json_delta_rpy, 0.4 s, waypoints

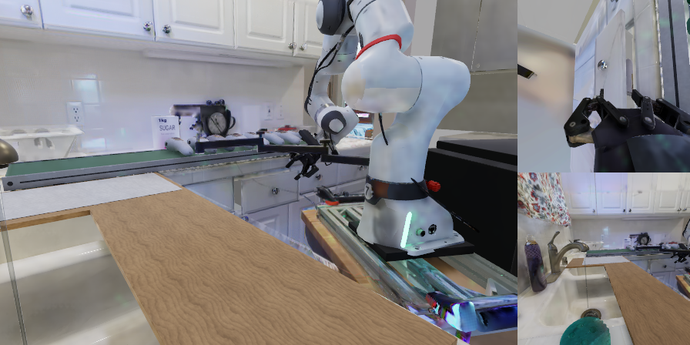R 51 -637 -54, 63 -28 -73, 36 -72 59, 68. Camera 400 591 237, -16 -96 -22, -99 17 0

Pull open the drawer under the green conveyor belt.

{"arm": {"position": {"x": 1.4, "y": -25.2, "z": -33.8}, "rotation": {"roll": 0.0, "pitch": 0.5, "yaw": -0.6}, "grip": 0.78}}
